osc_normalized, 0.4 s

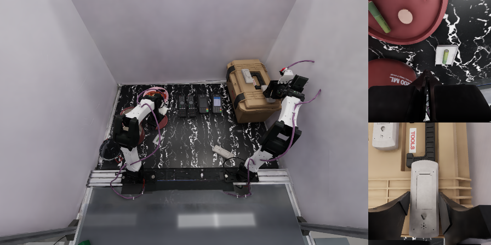R 443 -487 243, 84 7 -53, 5 -100 -6, 49. L 291 228 71, -4 2 -100, -52 -85 0, 0. Camera -179 32 952, 50 0 -86, -1 -100 0

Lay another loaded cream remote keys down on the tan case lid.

[0.000, 0.000, -0.076, 0.002, 0.003, 0.000, 0.91, 0.000, 0.000, 0.000, 0.000, 0.000, 0.000, 1.00]
